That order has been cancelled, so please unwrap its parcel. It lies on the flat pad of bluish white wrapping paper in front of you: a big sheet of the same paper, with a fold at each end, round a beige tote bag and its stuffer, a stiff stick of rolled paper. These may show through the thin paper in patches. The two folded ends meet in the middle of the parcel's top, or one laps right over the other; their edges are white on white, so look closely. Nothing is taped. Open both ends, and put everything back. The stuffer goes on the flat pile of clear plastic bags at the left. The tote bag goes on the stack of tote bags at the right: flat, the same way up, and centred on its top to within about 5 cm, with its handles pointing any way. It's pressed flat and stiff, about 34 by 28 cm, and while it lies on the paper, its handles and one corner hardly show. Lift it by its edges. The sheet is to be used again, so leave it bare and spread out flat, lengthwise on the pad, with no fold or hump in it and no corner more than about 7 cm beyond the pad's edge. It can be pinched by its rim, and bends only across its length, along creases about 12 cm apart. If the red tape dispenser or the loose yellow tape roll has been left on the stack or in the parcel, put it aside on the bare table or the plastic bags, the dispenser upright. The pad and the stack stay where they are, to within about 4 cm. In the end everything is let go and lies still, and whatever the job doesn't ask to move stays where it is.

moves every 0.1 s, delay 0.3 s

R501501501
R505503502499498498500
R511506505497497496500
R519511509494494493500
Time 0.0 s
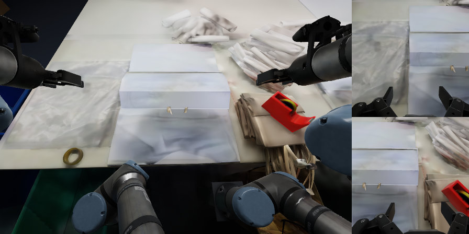C563 R582588326500587549600499502088 L413587323501587548600499500087

R527515512492492491500
R535519514489490489500
R544524516487487488500
R552529516485485487500
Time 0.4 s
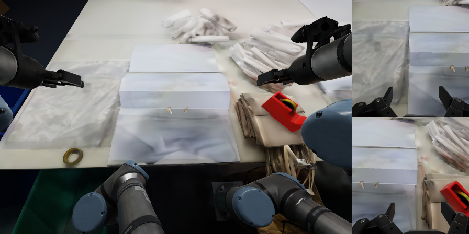C563 R584589327501588547600496504088 L413587323501587548600499500087

R560533516483483488500
R567538514482482489500
R572541511481481491500
R577544507480480494500
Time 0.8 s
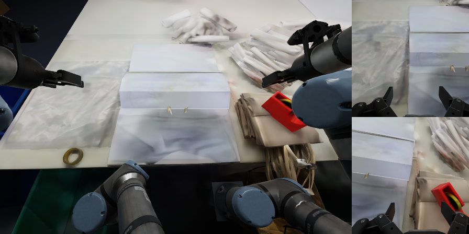C563 R594595331506592538598487515088 L413587323501587548600499500087

R579546502481479496500
R580548497481479498500
R579548493482480501500
R576547489484481502500
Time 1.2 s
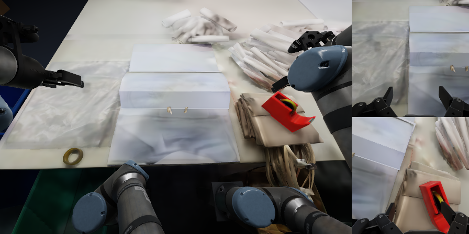C563 R610604334509597524593483533088 L413587323501587548600499500087

R571545486486483504500
R564541484488485505500
R556536484490487505500
R545529485492489505500
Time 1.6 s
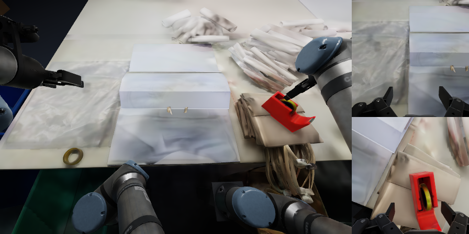C563 R629615332507599511586489550088 L413587323501587548600499500087

R533522489495492504500
R521514492497495503500
R512508496498497501500
R506504498
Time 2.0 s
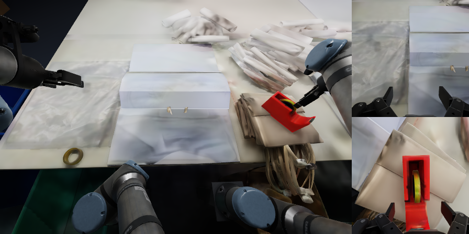C563 R643624329502600502580497560088 L413587323501587548600499500087

R503502499
R502501499
hold
hold
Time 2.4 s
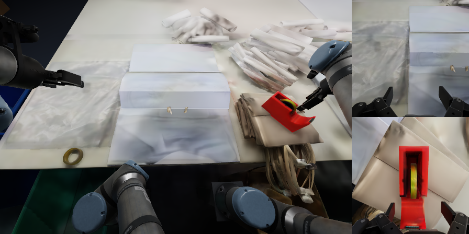C563 R647627327500600500578500563088 L413587323501587548600499500087

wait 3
R496503504
R493507507
R490511510500501501500
R488515512
R486517512
R486518513500502501500
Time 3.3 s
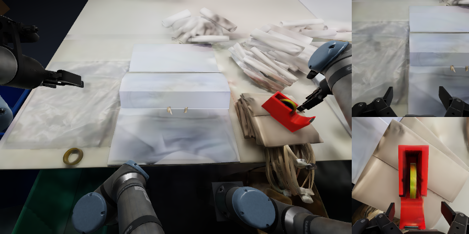C563 R647628327500600500578500563088 L413587323501587548600499500087

R489514510
R492516507
R494518504
R496521502
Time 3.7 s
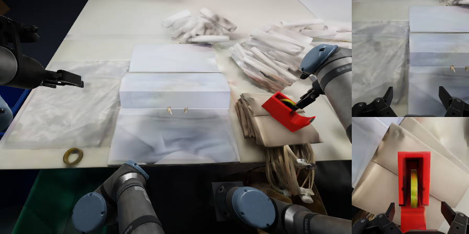C563 R644631330500600500578500562088 L413587323501587548600499500087

R497523501
R498525501
R498525501
R498524501
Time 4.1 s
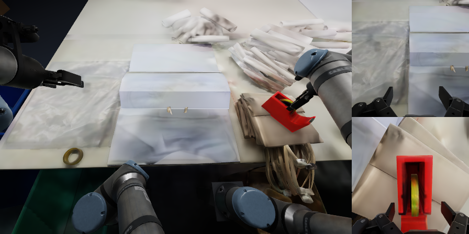C563 R643635332500600500579501561088 L413587323501587548600499500087

R498518501500500500460
R498513501500500500460
R498508500500500500460
R499504500
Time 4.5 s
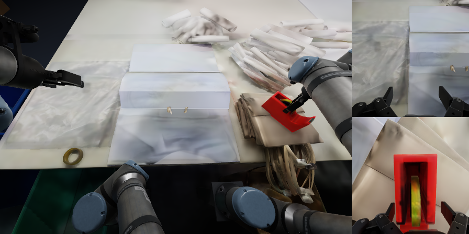C563 R642641332500600500579501561088 L413587323501587548600499500087

R500503500500500500460
R499502500500500500460
R499502500500500500460
R499502500500499500460
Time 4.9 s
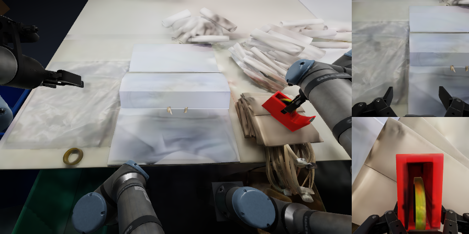C563 R642643332500600500579500561068 L413587323501587548600499500087

hold
hold
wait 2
R508482501
R517463501
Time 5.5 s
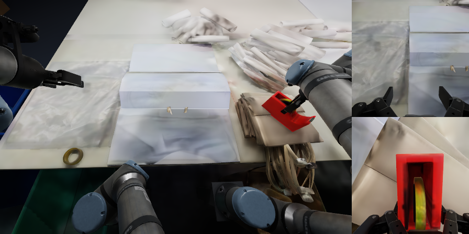C563 R642643332500600500579500561068 L413587323501587548600499500087

R524458502
R529457503
R523469503
R516481502
R509489501
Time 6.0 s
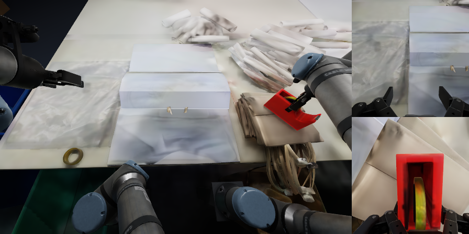C563 R645637332499600499579501562068 L413587323501587548600499500087

R504494501
R502497501
R501498501
hold
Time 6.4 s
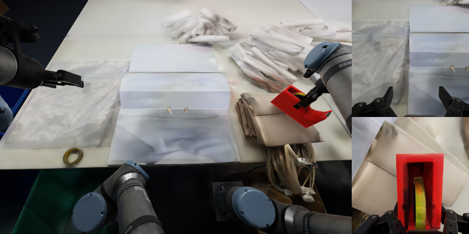C563 R650632332499600499579501562068 L413587323501587548600499500087

hold
hold
hold
hold
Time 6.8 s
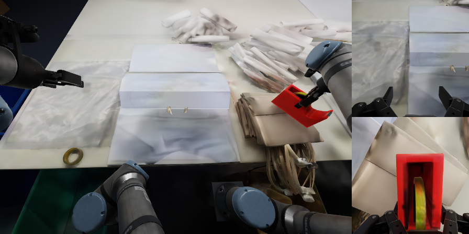C563 R650631333499600500579501562068 L413587323501587548600499500087

R503499502
R514496508
R531493516
R551490524
R573488530
R593489534
R610492533
R624498528
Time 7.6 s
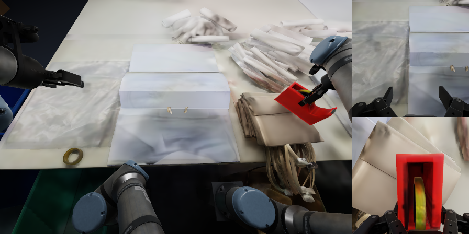C563 R657629336500600500579500562068 L413587323501587548600499500087

R598501519
R604506512
R606511504
R613516497
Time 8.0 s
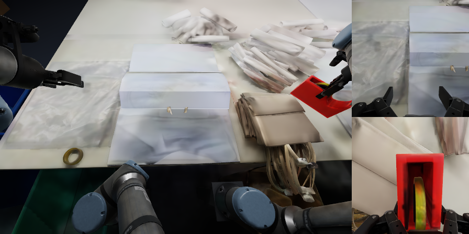C563 R681627344500600500579500562068 L413587323501587548600499500087

R613521490
R605523484
R588522481
R566518483
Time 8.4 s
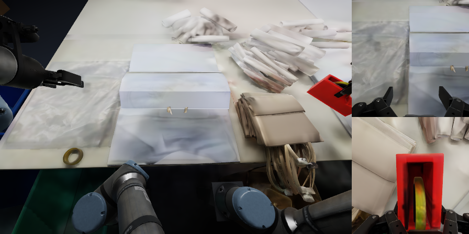C563 R706629346500600500579500562068 L413587323501587548600499500087

R542513488
R524508492
R512504496
R506502498
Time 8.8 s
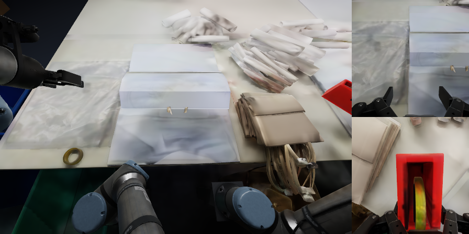C563 R729634342500600500579500562068 L413587323501587548600499500087

R503501499
hold
hold
hold
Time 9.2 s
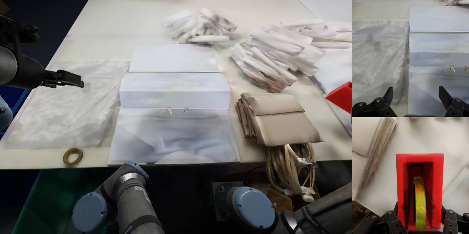C563 R733635341499600500579500562068 L413587323501587548600499500087

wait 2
R499506500
R499512500
R499518500
R499520500
R499521500
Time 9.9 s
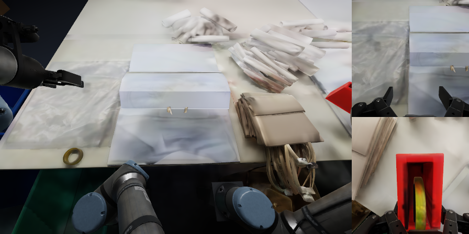C563 R733636340499600500579501562068 L413587323501587548600499500087

R499522500
R499523501
R499523501
R499518501
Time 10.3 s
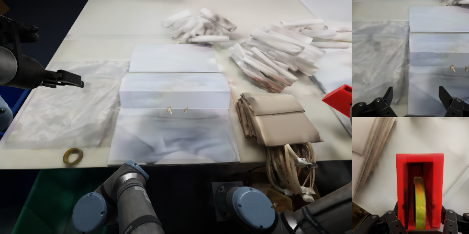C563 R733641340499600500579501562068 L413587323501587548600499500087

R499518501
R499519501
R500521501
R500523501
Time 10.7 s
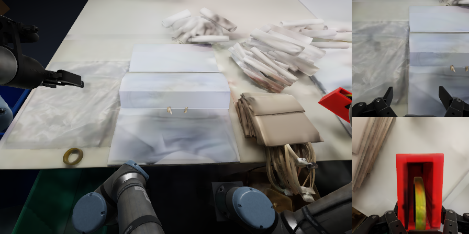C563 R733647340499600500579501562068 L413587323501587548600499500087

R500524501
R499526500
R499526500
R499526500
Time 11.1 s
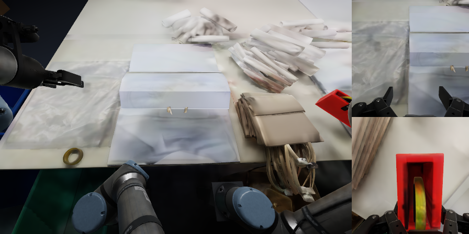C563 R733651340499600500579501562068 L413587323501587548600499500087

R499521500
R500521501
R500522501
R500523501
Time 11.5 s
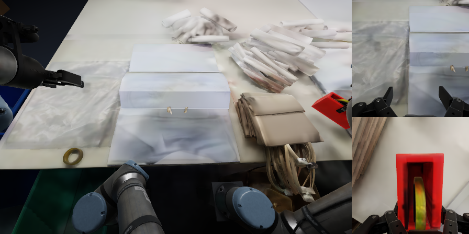C563 R733657340499600500579501562068 L413587323501587548600499500087

R499525501
R499525500
R499526500
R499526500
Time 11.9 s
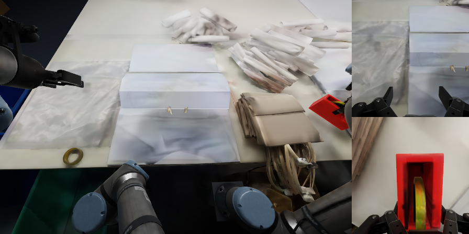C563 R733663340499600500579501562068 L413587323501587548600499500087

R499526501
R499521501
R499521501
R499522501
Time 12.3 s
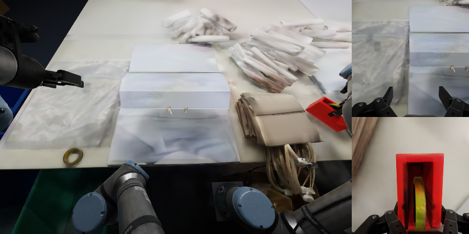C563 R733668340499600500579501562068 L413587323501587548600499500087

R500521501
R500516501500500500520
R500511501500500500520
R499507500500500500520
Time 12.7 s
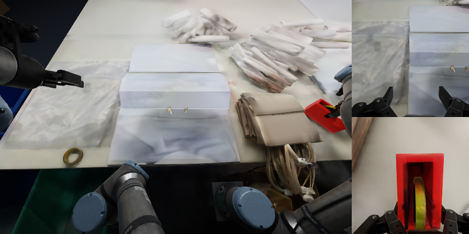C563 R733673340499600500579501562068 L413587323501587548600499500087

R499504500500500500520
R499503500500500500516
R499502500
hold
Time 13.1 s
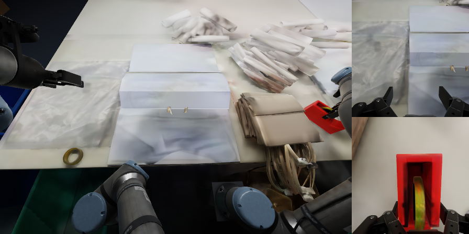C563 R733676340500600500579500562080 L413587323501587548600499500087

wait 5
R500475500
R500451500
R500428500
R501411500
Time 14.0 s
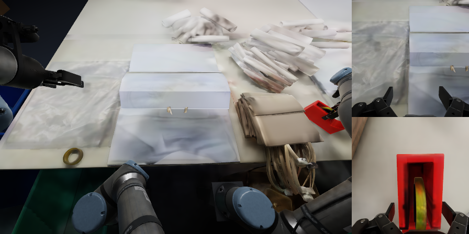C563 R733676340499600500579501562088 L413587323501587548600499500087

R500427500
R500423500
R500420500
R488416507
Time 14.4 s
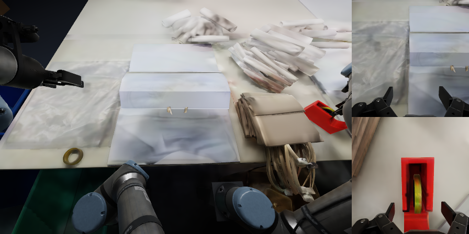C563 R733663340499600500579501562088 L413587323501587548600499500087

R477413513
R477433512
R476445513
R477455512
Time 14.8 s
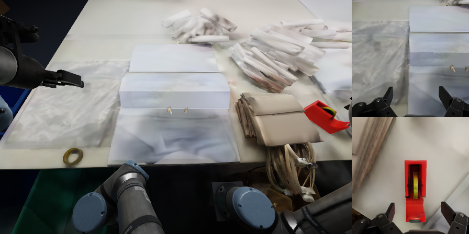C563 R732645341499600499579501562088 L413587323501587548600499500087

R483468509
R488478506
R493486504
R497492502
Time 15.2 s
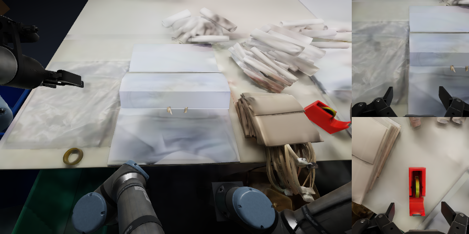C563 R726631344499600499579501562088 L413587323501587548600499500087

R499495501
R500496501
R500497500
R500498500
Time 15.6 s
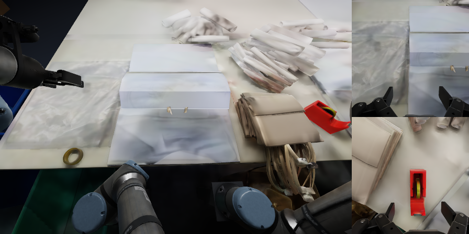C563 R724627345499600499579501562088 L413587323501587548600499500087

hold
hold
hold
hold
